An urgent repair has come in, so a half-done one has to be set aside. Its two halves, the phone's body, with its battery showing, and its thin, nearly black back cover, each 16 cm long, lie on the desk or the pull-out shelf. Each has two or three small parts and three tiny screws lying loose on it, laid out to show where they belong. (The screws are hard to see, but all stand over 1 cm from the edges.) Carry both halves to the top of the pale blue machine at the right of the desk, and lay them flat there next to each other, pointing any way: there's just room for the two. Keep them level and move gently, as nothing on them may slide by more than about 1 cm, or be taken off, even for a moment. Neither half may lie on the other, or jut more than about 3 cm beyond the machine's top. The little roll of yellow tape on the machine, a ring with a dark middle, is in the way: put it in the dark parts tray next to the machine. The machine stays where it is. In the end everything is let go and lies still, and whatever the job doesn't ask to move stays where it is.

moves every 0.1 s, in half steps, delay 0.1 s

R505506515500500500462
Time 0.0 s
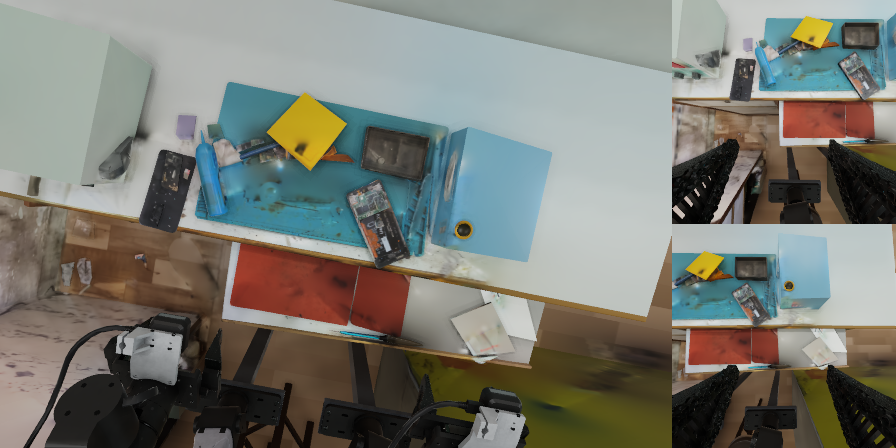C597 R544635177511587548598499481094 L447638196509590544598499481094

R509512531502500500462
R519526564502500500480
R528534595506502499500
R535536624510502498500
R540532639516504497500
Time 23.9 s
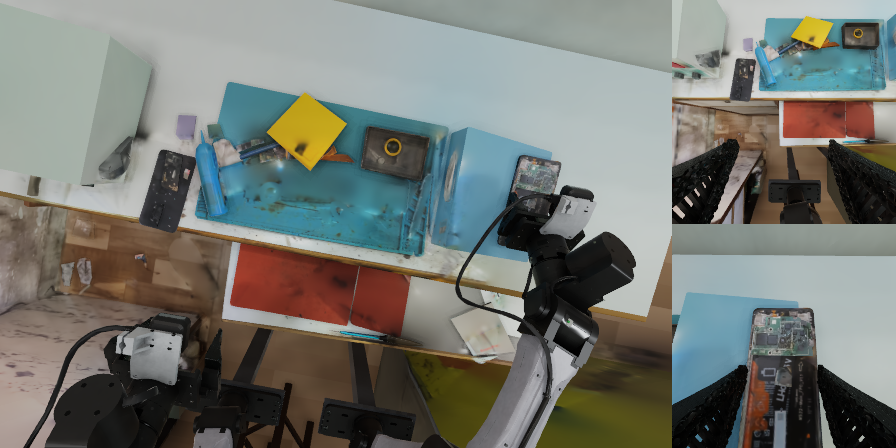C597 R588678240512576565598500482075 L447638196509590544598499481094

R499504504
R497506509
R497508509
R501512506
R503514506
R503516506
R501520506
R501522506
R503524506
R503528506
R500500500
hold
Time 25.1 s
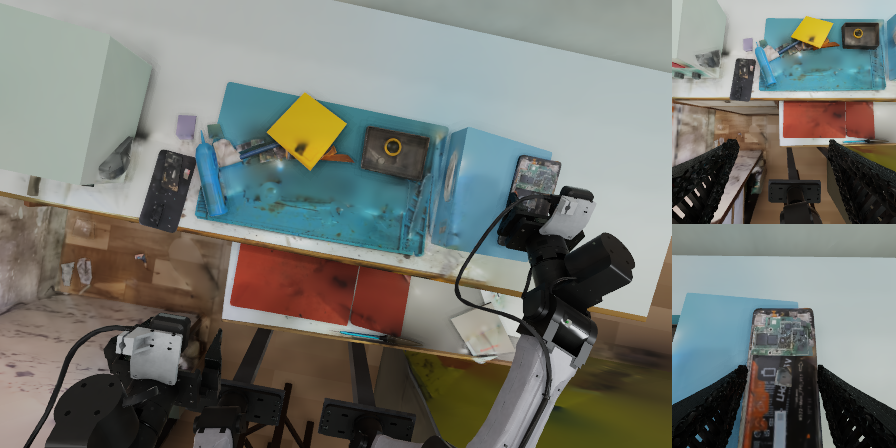C597 R588678240512575565598500482075 L447638196509590544598499481094

hold
hold
R500500500500500500520 L491502508508502501500
R500500500500500500520 L482504515514502500500
R501478504502500500513 L466524540526506500500
R503456506 L454534565536512500500
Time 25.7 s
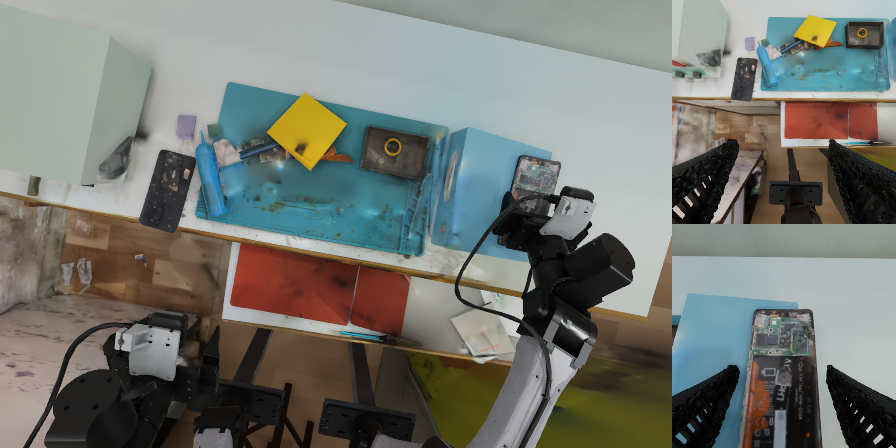C597 R588678241512575566598500482093 L444641197508589545599500483094

R503430504 L445552592542518497500
R501422496498500500500 L443558617548522496500
R501432471494504503500 L441554630556524495500
R506446450491508506500 L442552636560526496500
R523478419485516509500 L440546638564526495500
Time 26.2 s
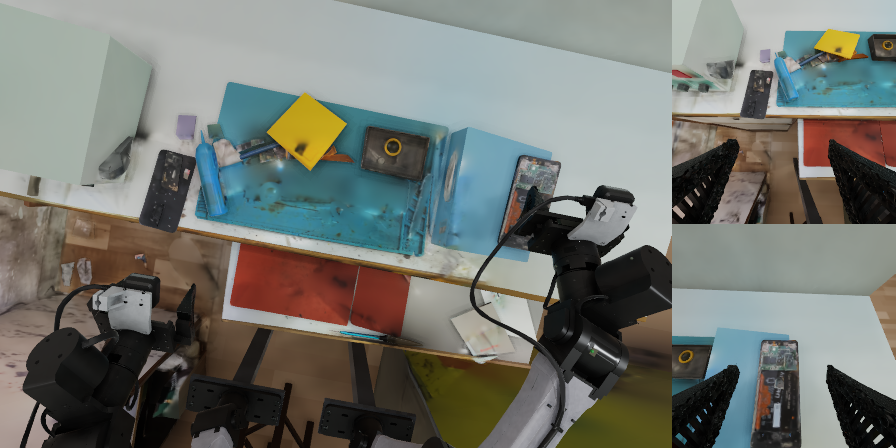C597 R589658243516568571598496482093 L431658210511581558598500482094

R546490397486524511500 L440540636566526495500
R567498377488532510500 L445542631564524495500
R573514368486536511500 L452546624560524496500
R575532368486538511500 L471550606553522499500
R574542372486540513500 L483552592545518501500
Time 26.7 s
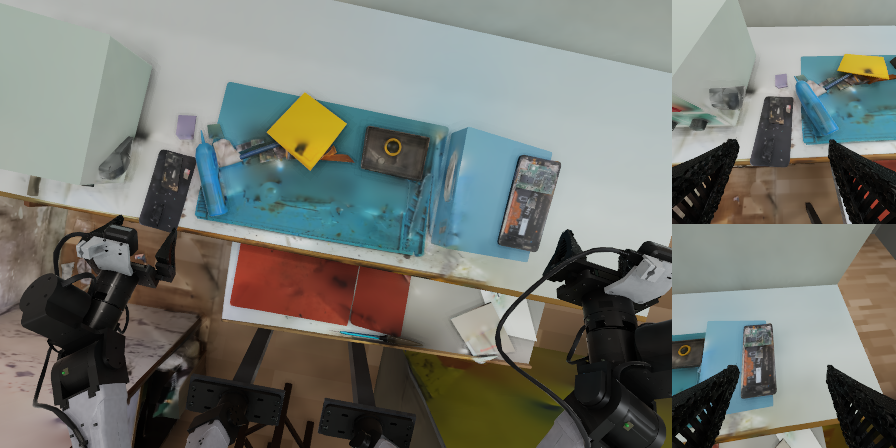C597 R600648224525569568595497468093 L418676230520563575597499476094

R573548380486538513500 L497544569537516502500
R574544388488538512500 L503538556529512503500
R563546402489532510500 L509526541523510502500
R552548412490528512500 L512520533518508501500
R538546435492522512500 L514510522514508500500
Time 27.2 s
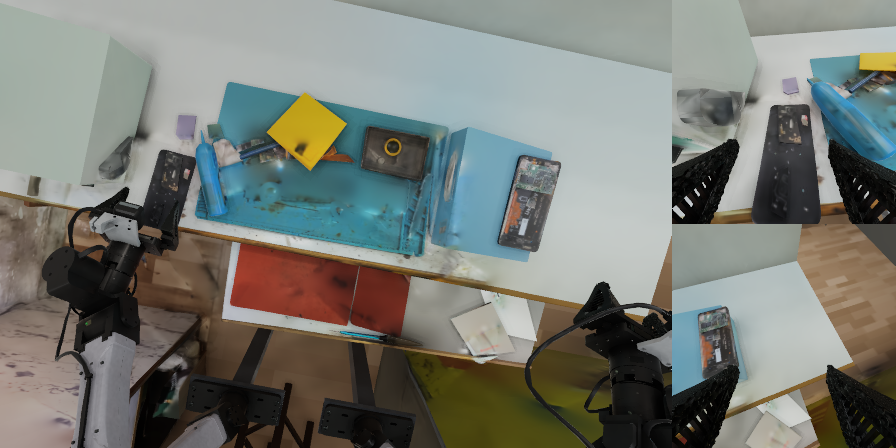C597 R614650202537573558585498448093 L415688240522553582596504472094

R532542450491518510500 L517504515510508498500
R517538469493512509500 L518500509508508497500
R509536478493510507500 L517502505505508495500
R504536485493508507500 L517504505503508495500
R504534485493506507500 L519506503503508495500
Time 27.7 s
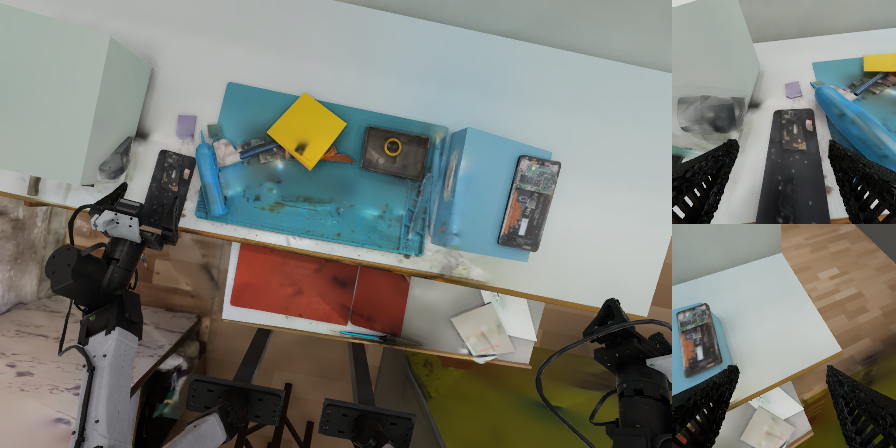C597 R618652196540574554581499442093 L414688242521550584596506472094

R504530487495506507500 L517506503501506496500
R504528487495506507500 L512504502
R504526489495506507500 L506502501
R505518491497504505500
R503514495
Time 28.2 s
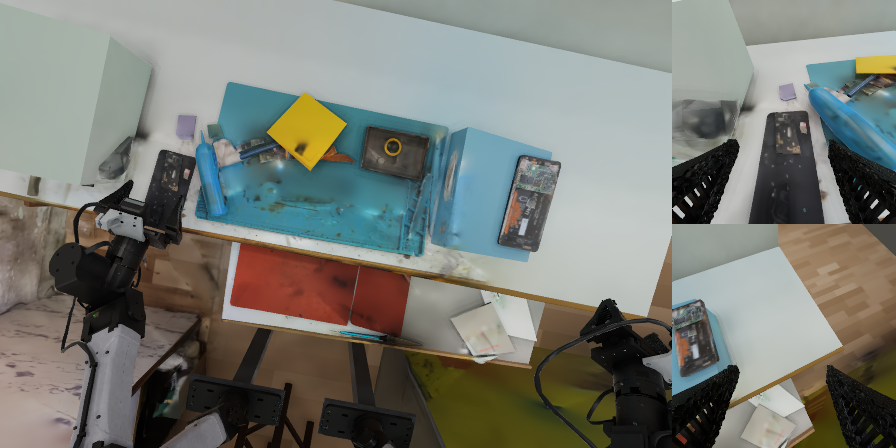C597 R618654195539575553580499440093 L417689243525549584595505469094

R502514498
R500512500
R500512500
R500512500
R500512500
R500512500
R500510500
R500510500
R500510500
R500508502
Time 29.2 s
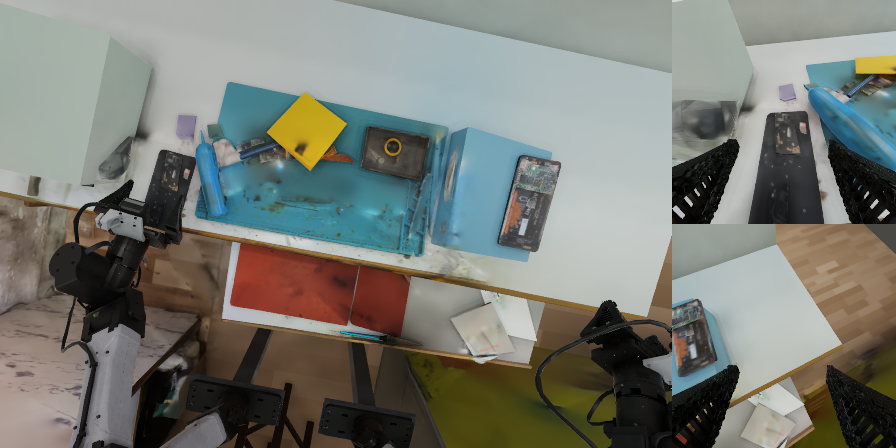C597 R619655194539576552580500440093 L417689243525549584595505469094

R500508502
R500508502
R500506502
hold
hold
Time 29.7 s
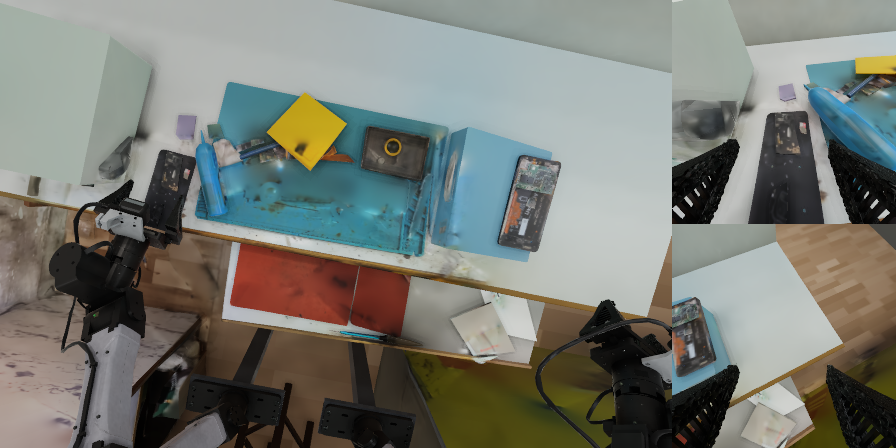C597 R619656194539576551580500440093 L417689243525549584595505469094

hold
L499518504496500499500
L497532509493502497500
L499548506489502496500
L499546506489502496500
L499524506
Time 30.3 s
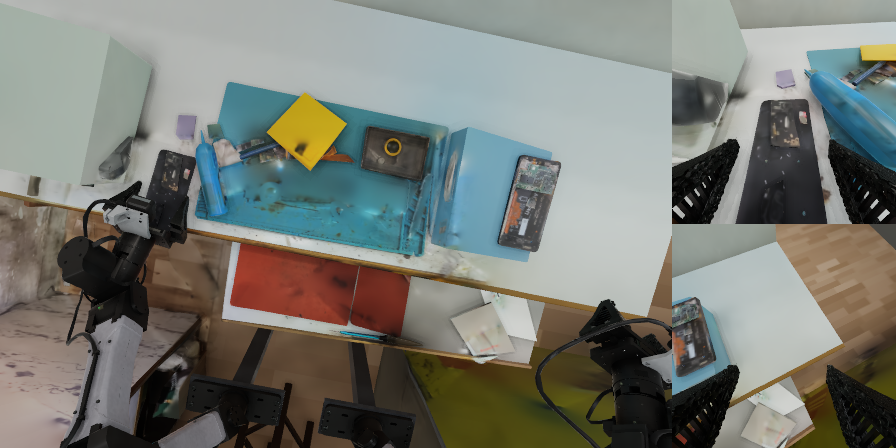C597 R619656194539577551580500440093 L417698242527554580595499469094

L499508506500502498500
L499506506
L501510504498502498500
L500510502
L500508502
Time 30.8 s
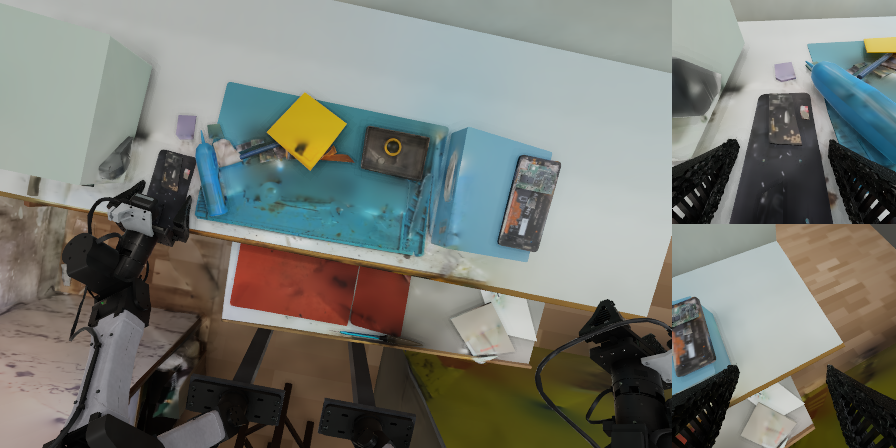C597 R619656194539577551580500440093 L417699242527553580595500468094

L500508502
L500508502
L500508502
L502510500
L501508496
L503508493
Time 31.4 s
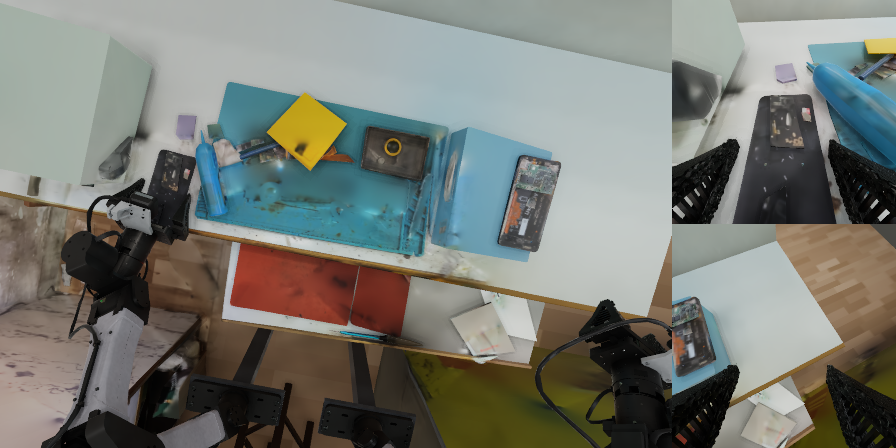C597 R619656194539577551580500440093 L417699243527553580595500468094

L503508493
L503512493
L503514495496500503500
L503514495
L503514495
L503514493
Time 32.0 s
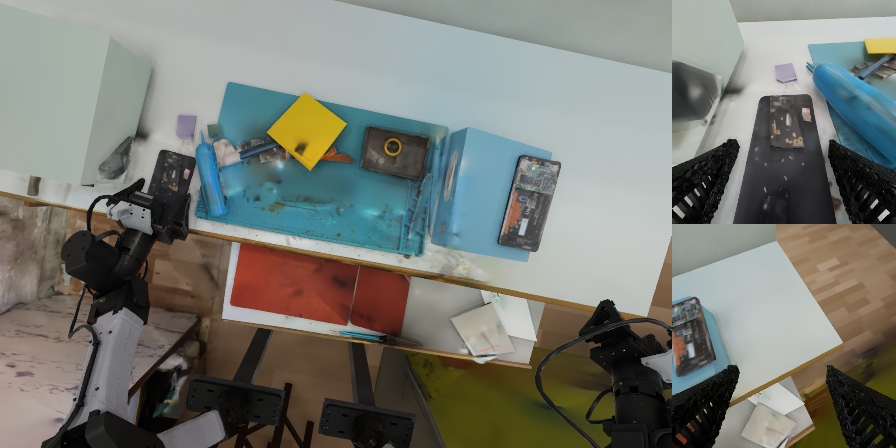C597 R619656194539577551580500440093 L417699243527553580595500468094

L503514493
L503514493
L503514493
L503514493
L503514493
L503514493496498501495
L503514493496500501495
L503514493496498501491
L503516493496498501491
L499480496503498504491
L494442499509498507491
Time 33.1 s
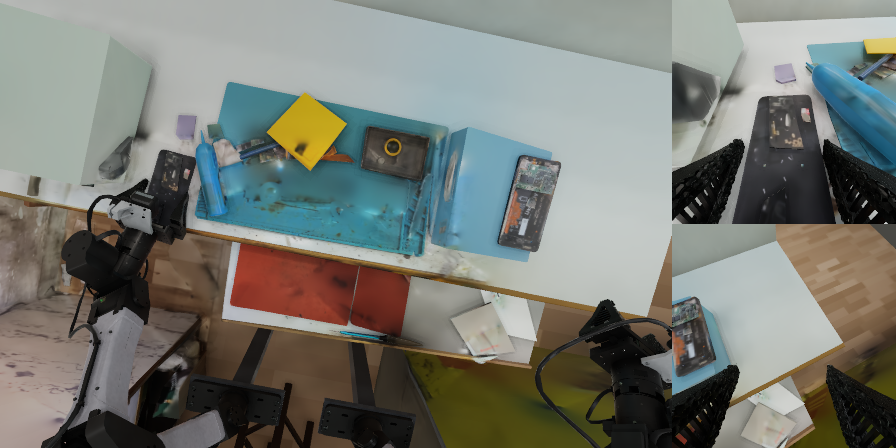C597 R619656194539577551580500440093 L417699244528553580595500467080

L491424497511498506491
L489406498513498508491
L486396500515500508491
L481386507520500509495
L480384515522500510495
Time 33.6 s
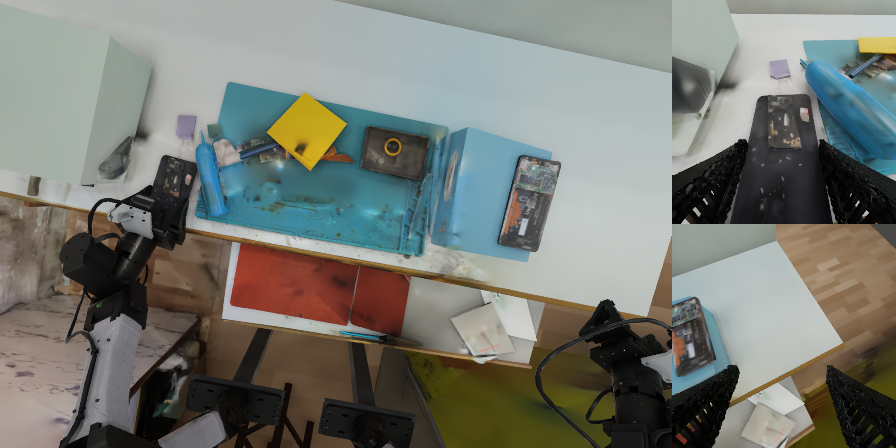C597 R619656194539577551580500440093 L419698240530558576594495467075

L481382521524500510495
L480386526524500510506
L480392526524500510500
L480396526526500512500
L480400526528500511500
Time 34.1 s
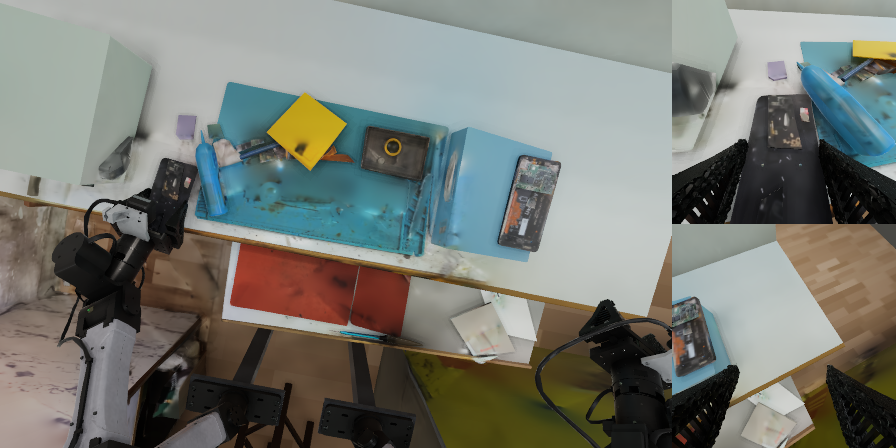C597 R619656194539577551580500440093 L419695239531560574594492468075

L480400526529500513500
L478398528531500513500
L477398530531500515500
L478406528531500513500
L483430521524500510500
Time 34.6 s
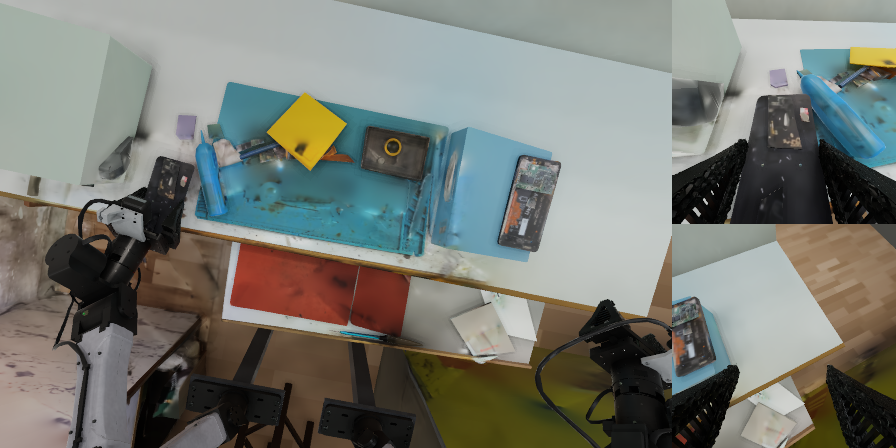C597 R619656194539577551580500440093 L418688241529556578595497468075

L490462512515502506500
L499486506507502503500
L503496504
L505498503
L504498501
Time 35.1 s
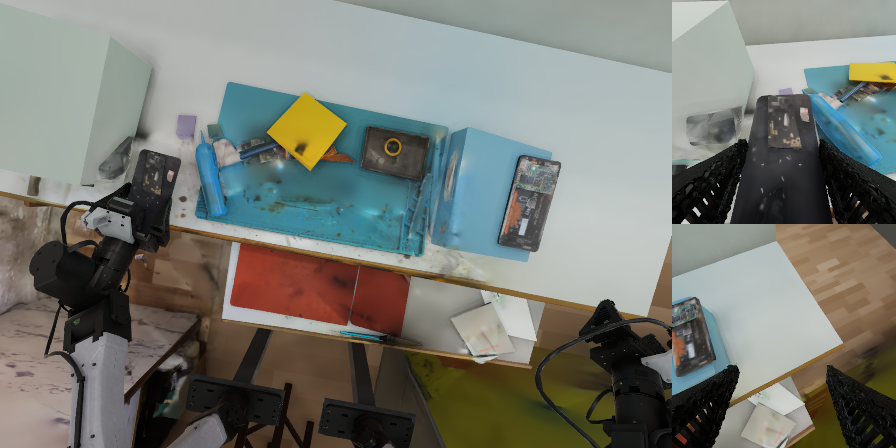C597 R619656194539577551580500440093 L416683242527552581595502468075

hold
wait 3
L505468503504500501500
L507436507507500503500
L523418504504500501500
L542416499500498498500
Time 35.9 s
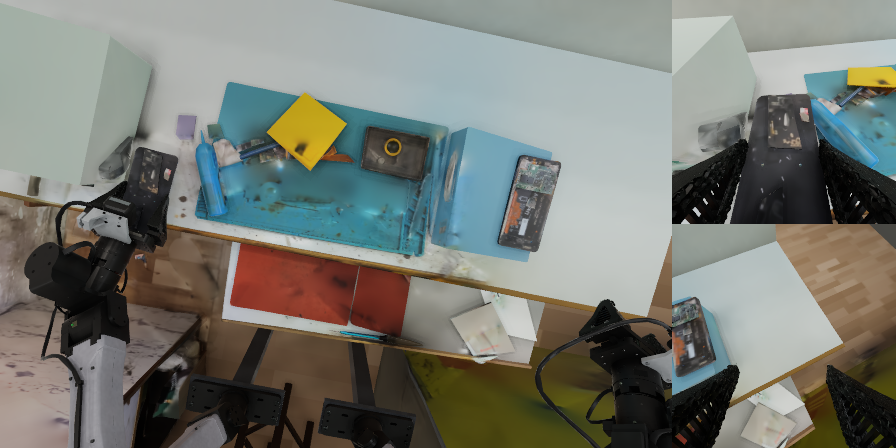C597 R619656194539577551580500440093 L416675244526548584594506467075

L575452487491498493500
L594494478480494489500
L608518478478488490500
L618530476476484490500
L622532475478480491500
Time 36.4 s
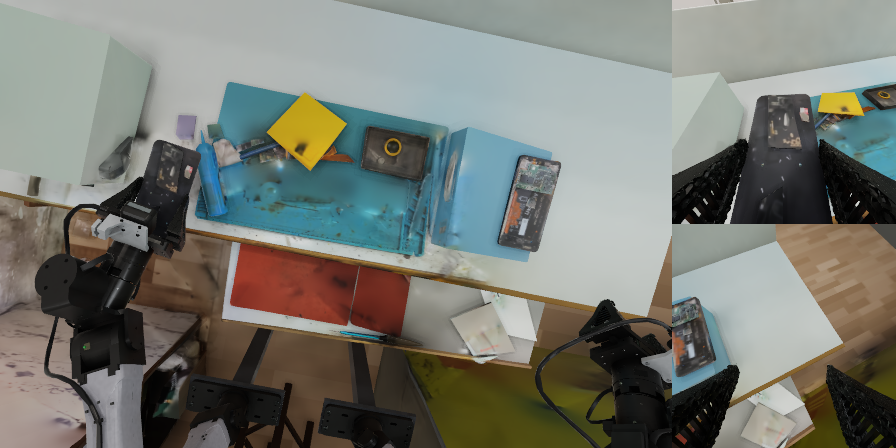C597 R619656194539577551580500440093 L438662244532546583592506461075

L616524480483478493500
L609512486487474494500
L603498495491472495500
L601508499489472498500
L600516503488470500500
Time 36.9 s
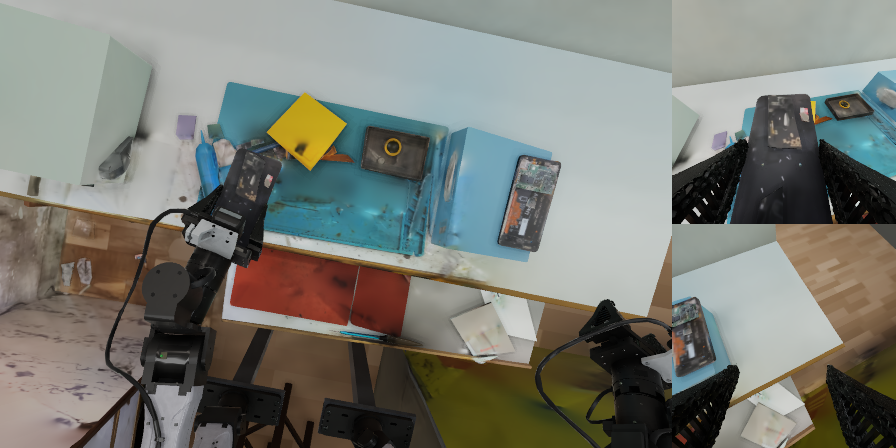C597 R619656194539577551580500440093 L470661241535549580592501460075

L601508507490470500500
L601508509490470502500
L601522509488470502500
L599532508487468504500
L598534506487468504500
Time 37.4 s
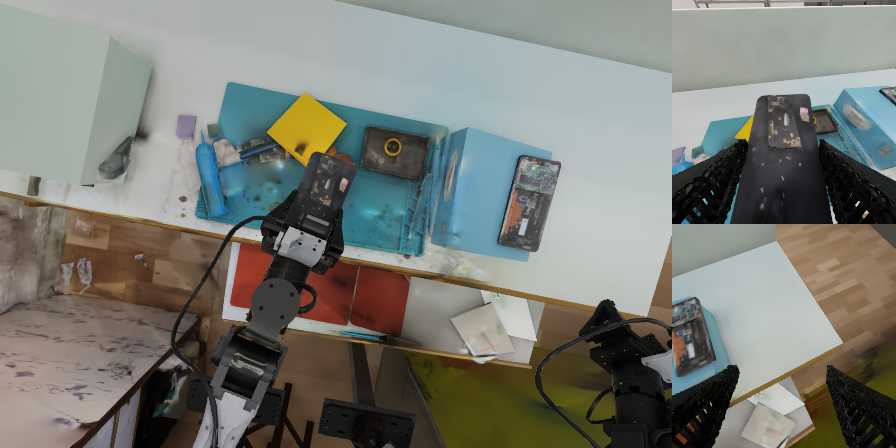C597 R619656194539577551580500440093 L499655240534547581593499462075

L598534506489470506500
L598534506489470506500
L598538506489470508500
L600544505491470508500
L602550503491472510500
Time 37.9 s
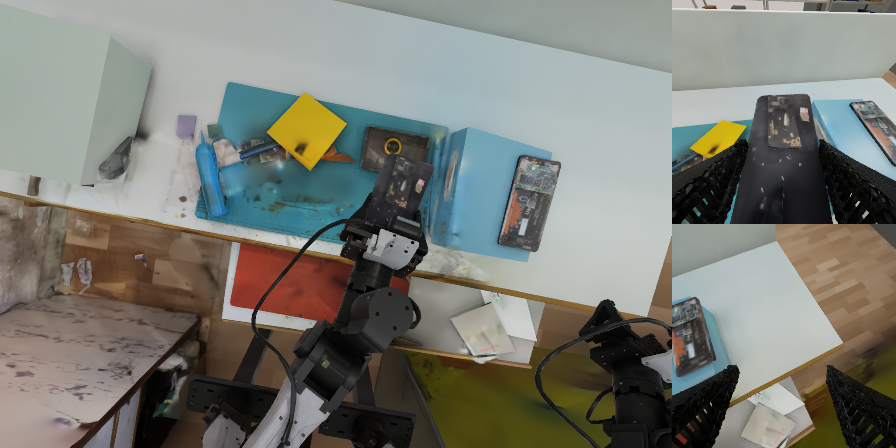C597 R619656194539577551580500440093 L528652239532547582594496466075

L596554502492472512500
L592556503492472512500
L575564502492474513500
L563572502490474514500
L543584501490476516500
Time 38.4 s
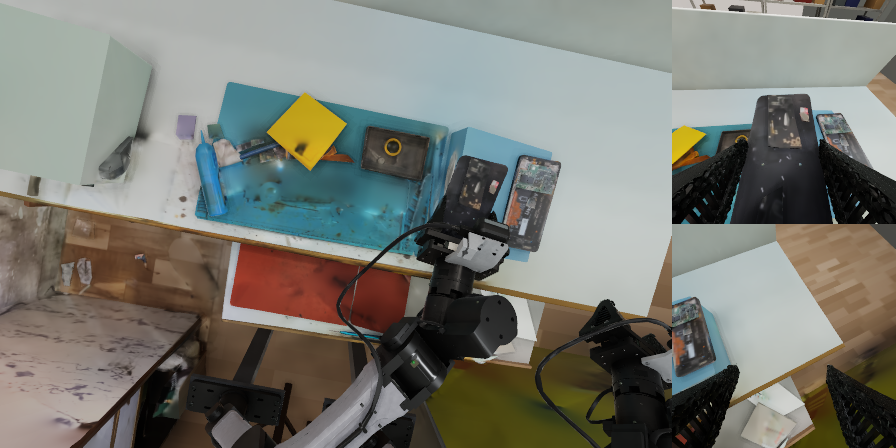C597 R619656194539577551580500440093 L554653239530547583595493469075

L531590501491478518500
L514594500493480517500
L506588501493480517500
L494576503495482517500
L487562504496482515500
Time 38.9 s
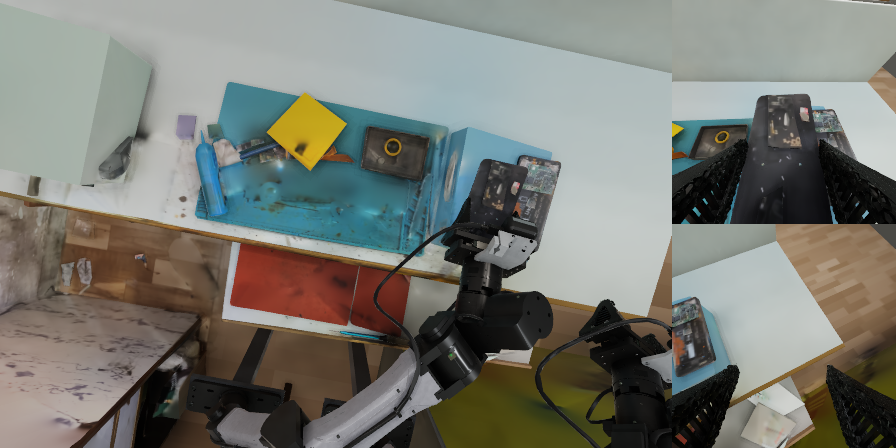C597 R619656194539577551580500440093 L563660238528549582596493472075

L480554503496484515500
L480552503498484514500
L482552503498486514500
L482550503498486514500
L484550503498488512500
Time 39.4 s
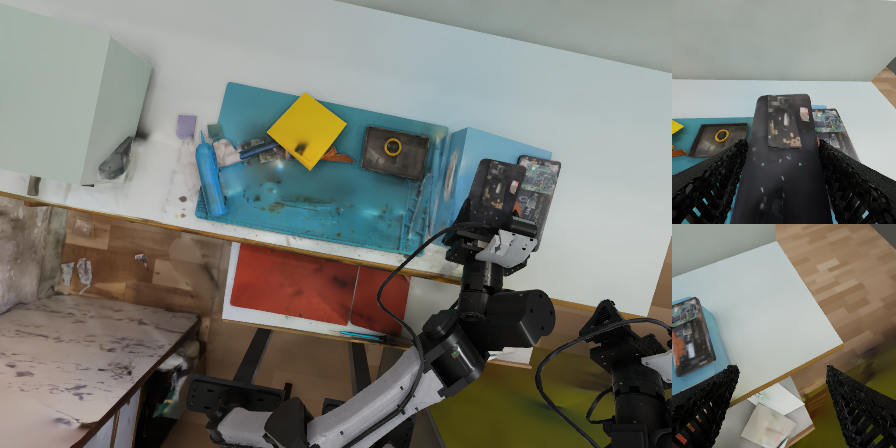C597 R619656194539577551580500440093 L562661239525550583597495475075

L486542500498490511500
L490526500499494508500
L492512499499496504500
L494508501
L498508498
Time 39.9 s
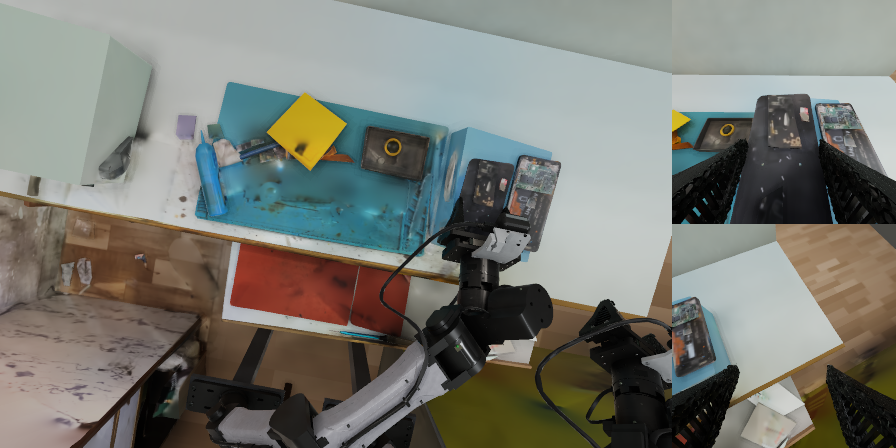C597 R619656194539577551580500440093 L561665239519551584598499479075

L500506500
L500506500
L500506500
L500504500
hold
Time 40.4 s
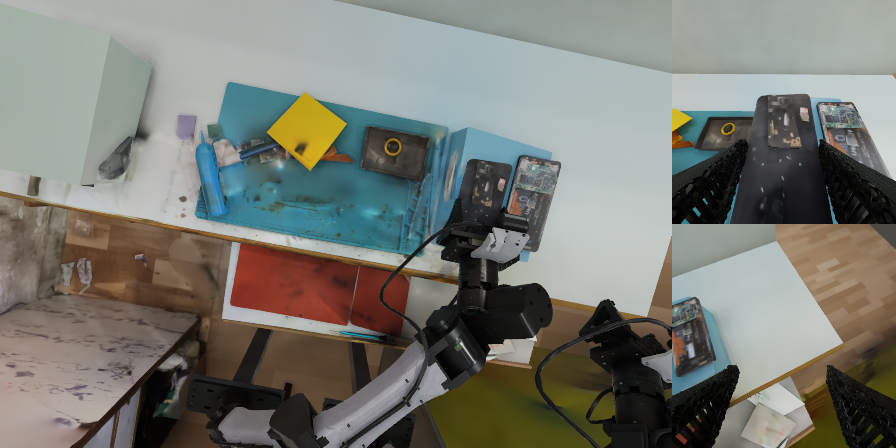C597 R619656194539577551580500440093 L560666239518552584598499479075

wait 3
L502506502
L502512502498500502500
L503518504
L505518503
L505512503
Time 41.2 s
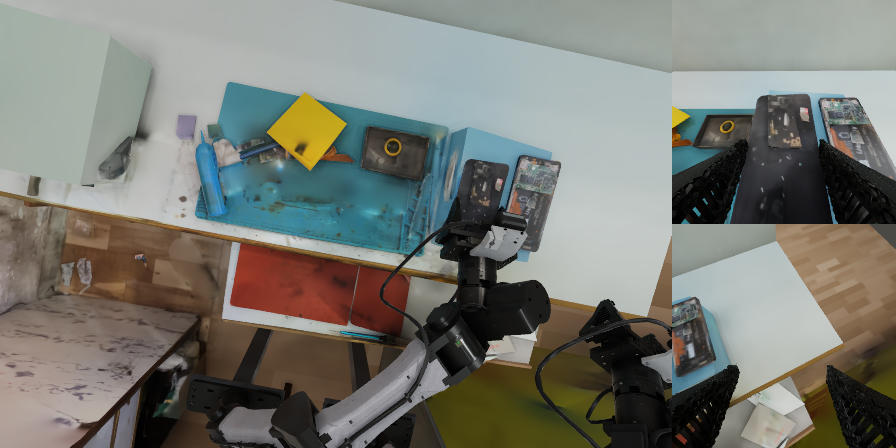C597 R619656194539577551580500440093 L560670239517553583598501479075

L505508503500500500500
L505510503
L505510505
L505510503
L505508503
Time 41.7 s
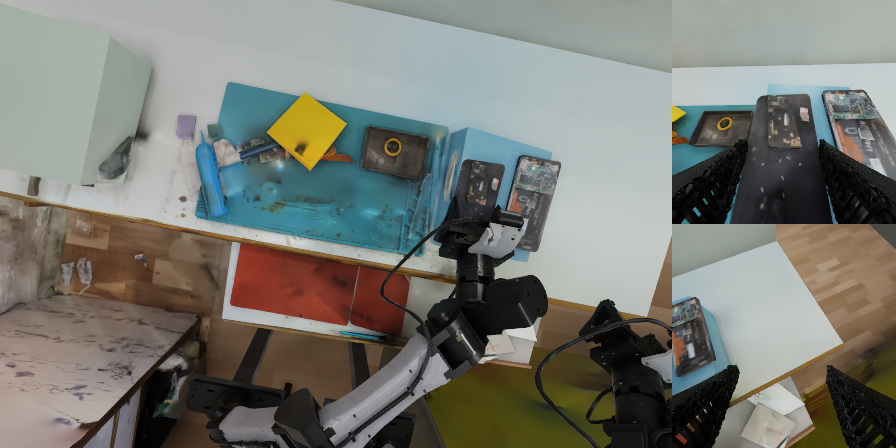C597 R619656194539577551580500440093 L560673239516555582598502479075

L505508505
L507502507505500493500
L510500509505500493500
L510500509505500493500
L510494509507500491500
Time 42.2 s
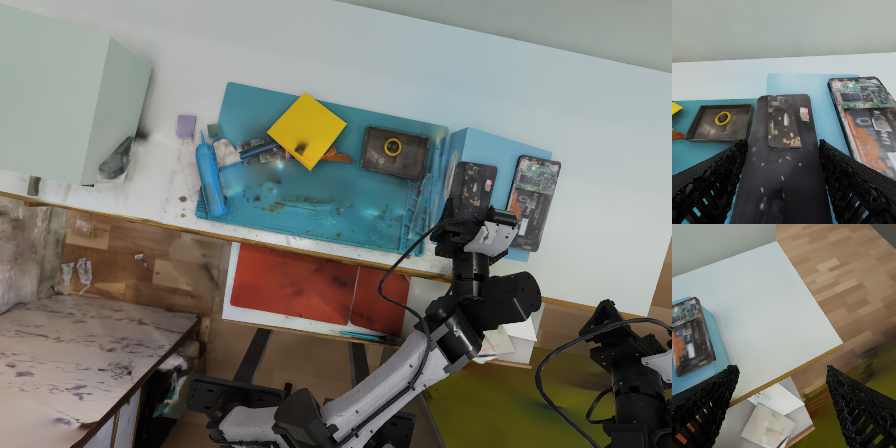C597 R619656194539577551580500440093 L560677238515556581598504479075

L510496509505500493500
L509494507505500493500
L507492507505500493500
L507496507505500493500
L507498507505500493500
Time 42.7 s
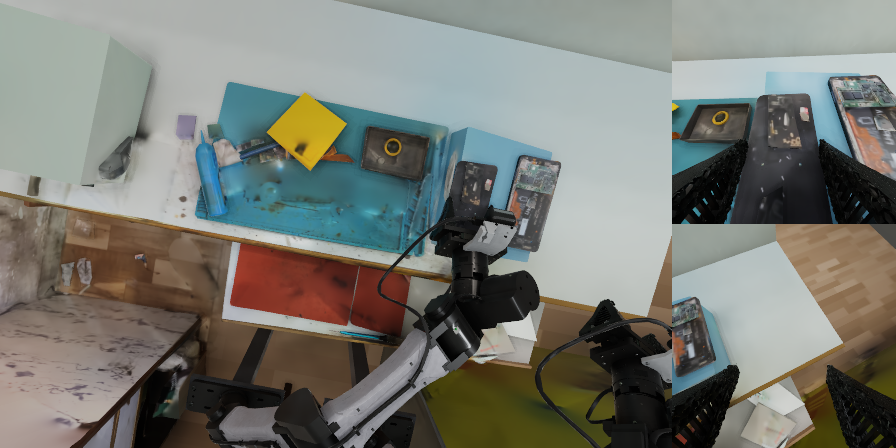C597 R619656194539577551580500440093 L560678238516555582598503479075

L500500500500500500500
L500500500
hold
hold
L500498500500500500514
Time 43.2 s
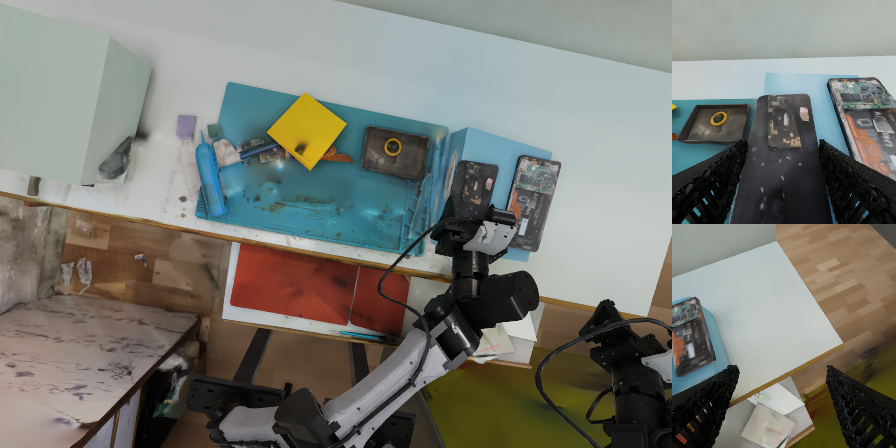C597 R619656194539577551580500440093 L561679239516555582598502479075

L500498500500500500512
L498468498503500495507
L497436496506500489500
L495404495510500484500
L492374489513500482500
L487356470513502480500
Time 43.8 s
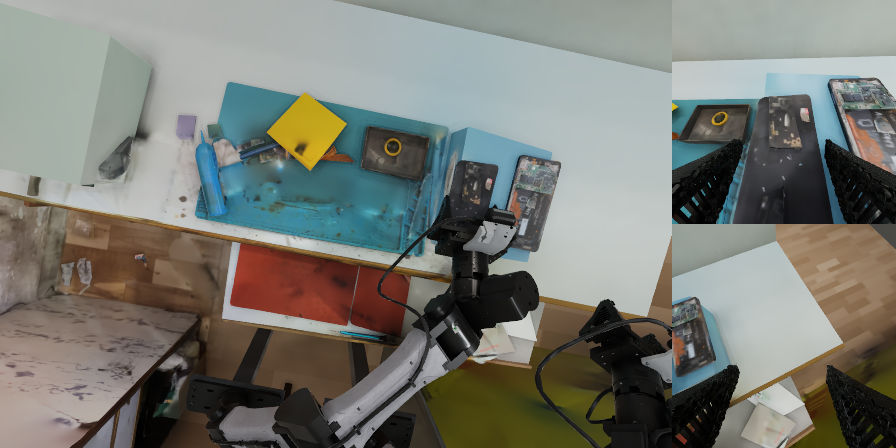C597 R619656194539577551580500440093 L560678239516554582598503480086

L484344452513502480500
L485356436511500484500
L486378427508500487500
L485412436507498493500
L480436451503496495500
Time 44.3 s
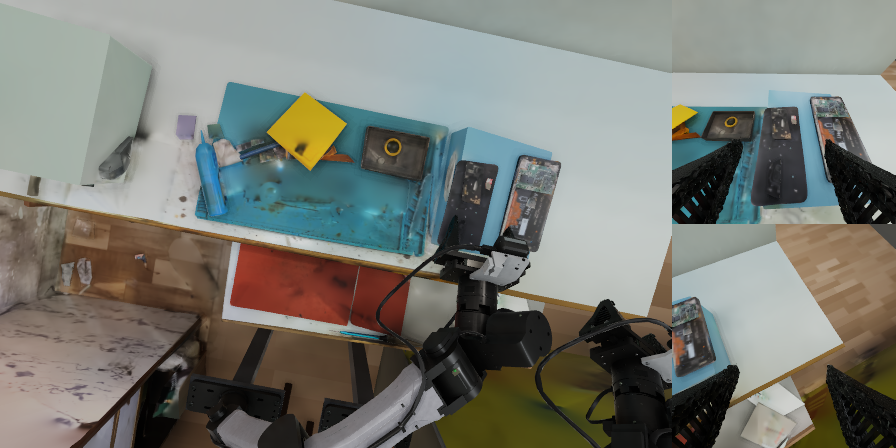C597 R619656194539577551580500440093 L560662230520551584597498478086

L477444473505496495500
L476446488505494493500
L479440493507496493500
L483432495509496490500
L483430495508496488500
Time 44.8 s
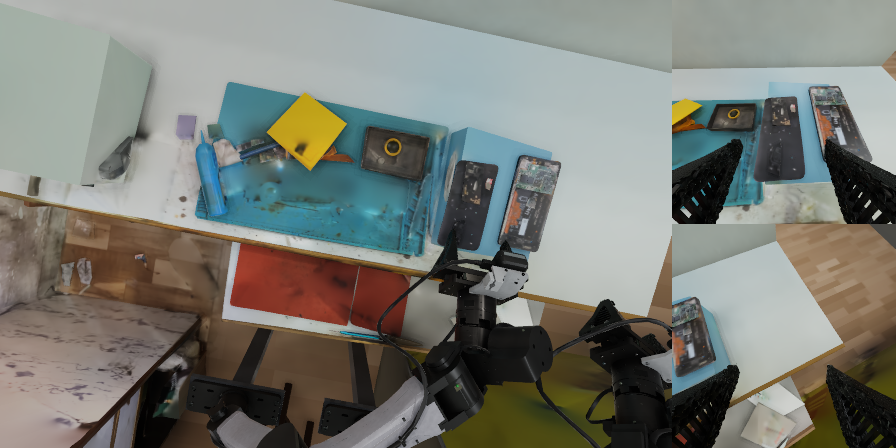C597 R619656194539577551580500440093 L559663225519553583597500478086

L485430496510496488500
L487436496508496488500
L491452497507498491500
L498480498
hold
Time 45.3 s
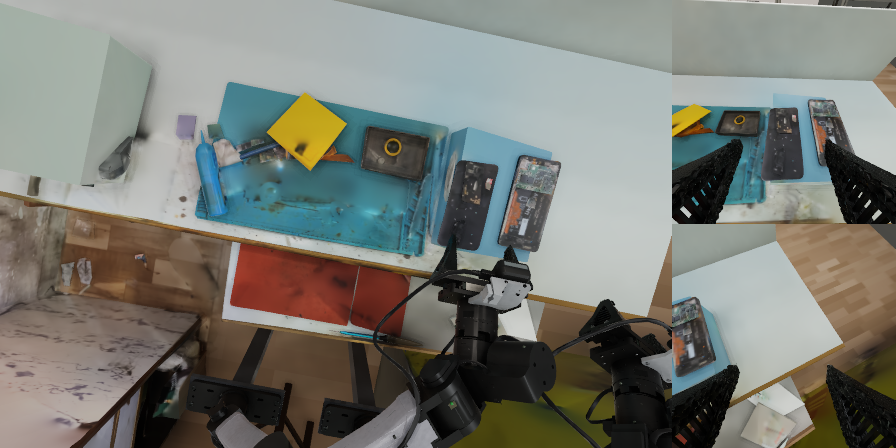C597 R619656194539577551580500440093 L557653225520549585598496480086

L504512501
L504508501
L506506501
L506504501
L506504501
L504504501
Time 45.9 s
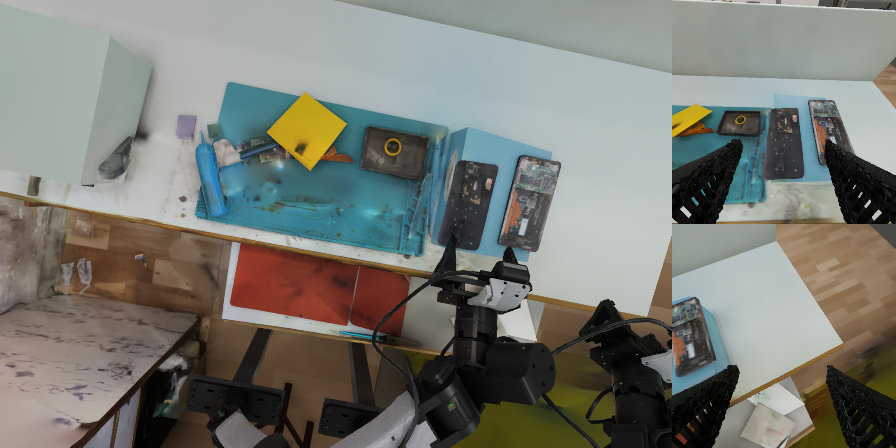C597 R619656194539577551580500440093 L557653225520549585598496480086

L504506501
L504506499
L502506500
L502506500
L502506500
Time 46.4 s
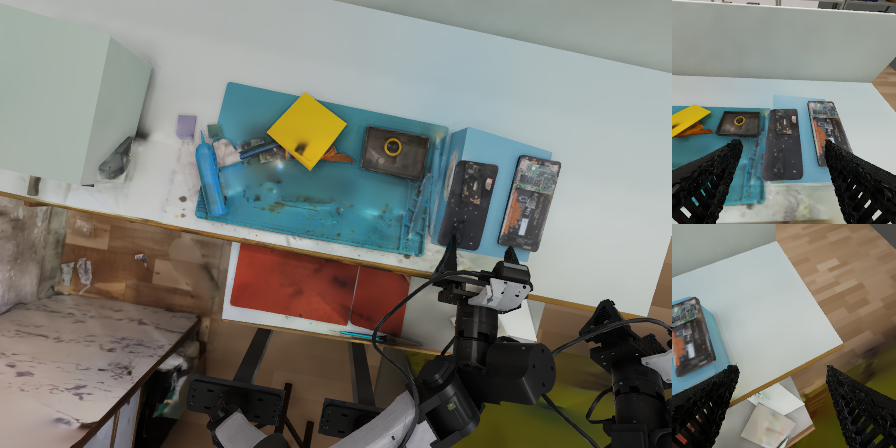C597 R619656194539577551580500440093 L557653225520548585598496480086

L502504500
L502504500
L502504500
L502504500
L502504500
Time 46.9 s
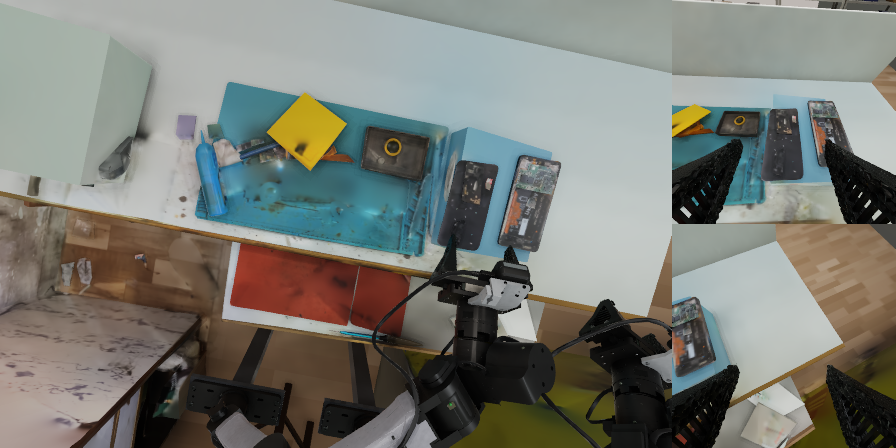C597 R619656194539577551580500440093 L557653225520548585598496480086

L502504500
L502504500
hold
hold
hold
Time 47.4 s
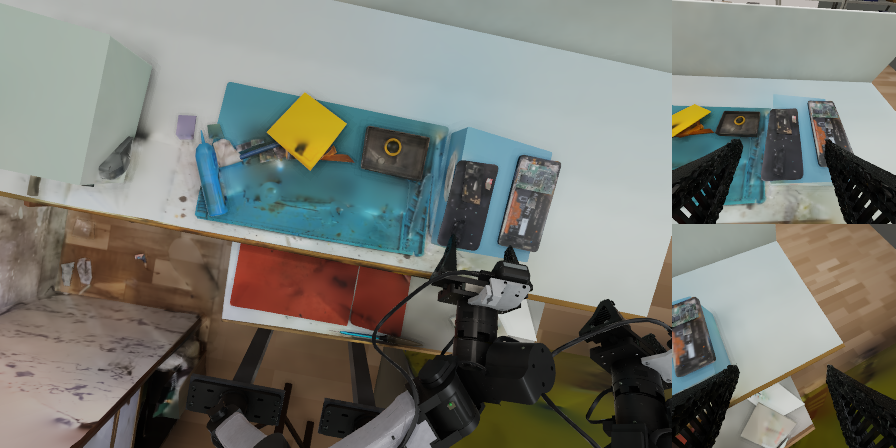C597 R619656194539577551580500440093 L557653225520548585598496480086

done
